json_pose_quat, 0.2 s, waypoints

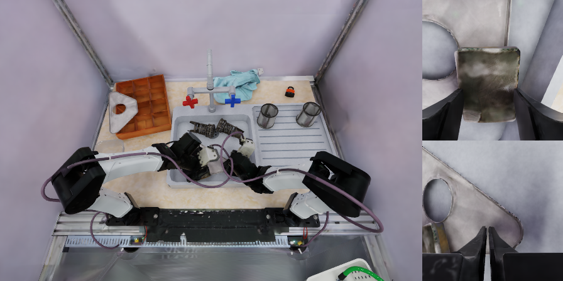R 218 -61 31, 73 34 -60, 0 -87 -49, 5. L 179 60 40, 13 -50 -86, -95 -30 3, 56. Camera -128 -28 855, 49 3 -87, 1 -100 -3
{"right": {"position": [0.218, -0.061, 0.031], "rotation": [0.235, -0.888, 0.099, -0.383], "gripper": 0.005}, "left": {"position": [0.179, 0.060, 0.040], "rotation": [0.167, 0.781, -0.565, 0.207], "gripper": 0.056}}

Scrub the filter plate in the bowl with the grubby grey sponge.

{"right": {"position": [0.203, -0.079, 0.011], "rotation": [0.212, -0.903, 0.088, -0.364], "gripper": 0.006}, "left": {"position": [0.204, 0.050, 0.060], "rotation": [0.200, 0.710, -0.639, 0.219], "gripper": 0.046}}
